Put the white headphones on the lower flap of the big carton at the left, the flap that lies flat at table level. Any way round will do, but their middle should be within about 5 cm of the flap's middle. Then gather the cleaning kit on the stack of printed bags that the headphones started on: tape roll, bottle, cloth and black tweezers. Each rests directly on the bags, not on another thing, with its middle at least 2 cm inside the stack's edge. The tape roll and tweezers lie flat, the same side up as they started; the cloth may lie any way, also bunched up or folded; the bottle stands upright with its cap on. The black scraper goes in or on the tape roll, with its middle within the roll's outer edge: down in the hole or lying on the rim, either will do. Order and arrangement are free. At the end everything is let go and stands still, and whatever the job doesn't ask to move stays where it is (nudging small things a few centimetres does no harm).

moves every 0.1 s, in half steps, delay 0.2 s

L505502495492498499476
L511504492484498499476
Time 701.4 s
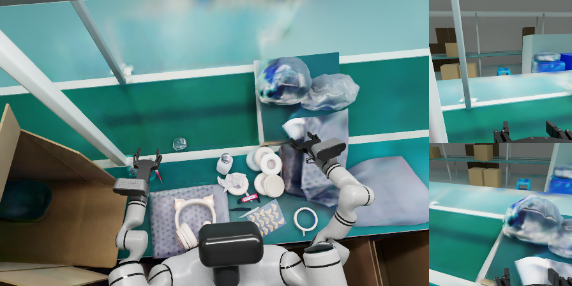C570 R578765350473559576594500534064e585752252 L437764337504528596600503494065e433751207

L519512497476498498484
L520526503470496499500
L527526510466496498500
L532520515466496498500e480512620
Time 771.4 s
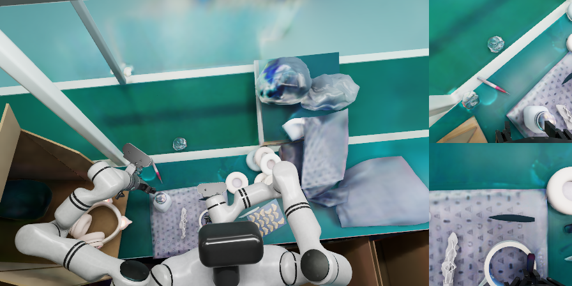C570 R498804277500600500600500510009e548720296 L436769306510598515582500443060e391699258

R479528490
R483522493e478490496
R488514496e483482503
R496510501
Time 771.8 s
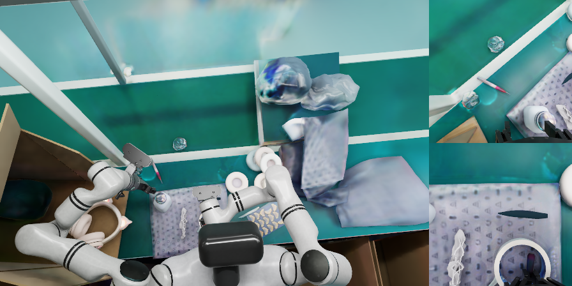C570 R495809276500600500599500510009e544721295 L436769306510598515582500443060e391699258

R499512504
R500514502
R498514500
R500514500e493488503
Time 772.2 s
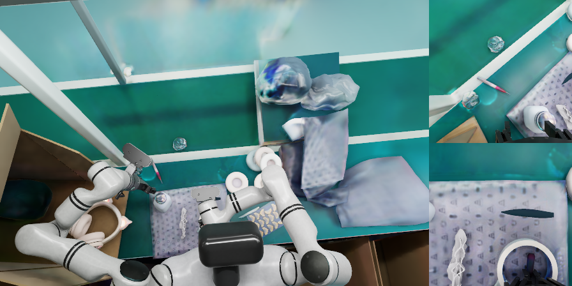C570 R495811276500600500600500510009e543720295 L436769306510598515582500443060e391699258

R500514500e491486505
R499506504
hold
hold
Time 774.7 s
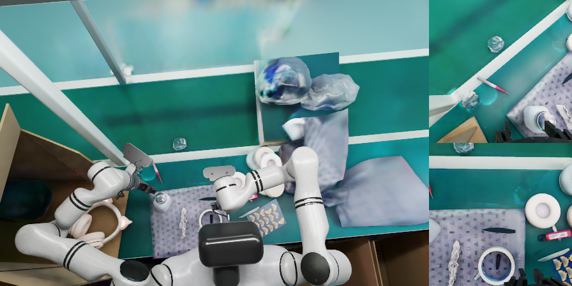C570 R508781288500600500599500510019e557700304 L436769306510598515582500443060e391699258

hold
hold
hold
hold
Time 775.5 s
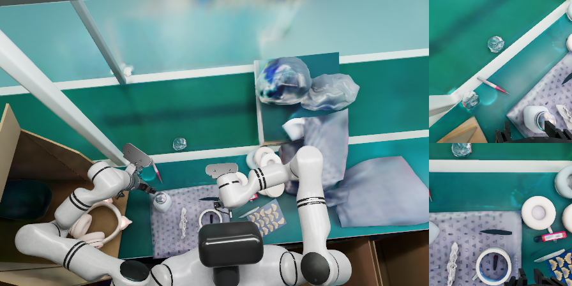C570 R508780289500600500600500510019e558699304 L436769306510598515582500443060e391699258

hold
hold
hold
hold
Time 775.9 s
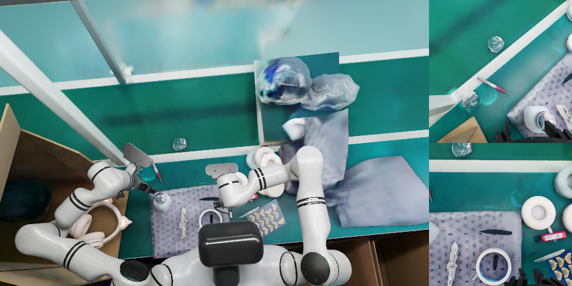C570 R508780289500600500600500510019e558699304 L436769306510598515582500443060e391699258

hold
hold
hold
hold
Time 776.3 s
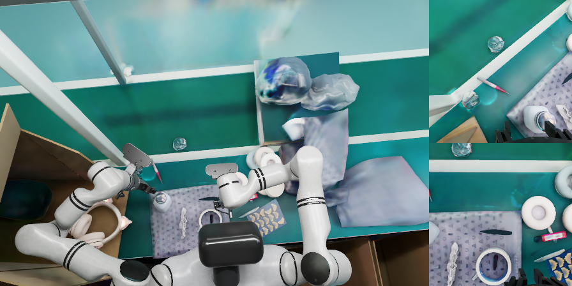C570 R508780289500600500600500510019e558699304 L436769306510598515582500443060e391699258

done
